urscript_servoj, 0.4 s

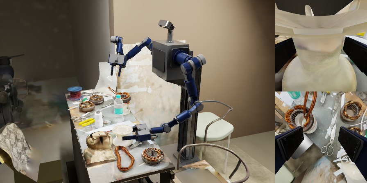R joints -46 66 83 -125 63 133 4, 381 -254 304, 26 27 -93, 71 -70 0, 64. L joints -67 -98 93 -85 24 -25 -13, 490 335 53, 98 -17 -5, -17 -99 0, 86. Camera 896 1742 897, -32 -88 -34, -94 34 0
servoj([-0.8061, 1.1458, 1.4416, -2.1849, 1.1003, 2.3261, 0.0739]) # right
rq_move(65) # right
servoj([-1.1626, -1.7107, 1.6233, -1.4901, 0.4173, -0.4428, -0.2199]) # left
rq_move(0) # left

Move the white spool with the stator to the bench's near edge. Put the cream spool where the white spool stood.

servoj([-0.8059, 1.1451, 1.4409, -2.1848, 1.1012, 2.3252, 0.0750]) # right
rq_move(64) # right
servoj([-1.0560, -1.7033, 1.6205, -1.5704, 0.4219, -0.4765, -0.2296]) # left
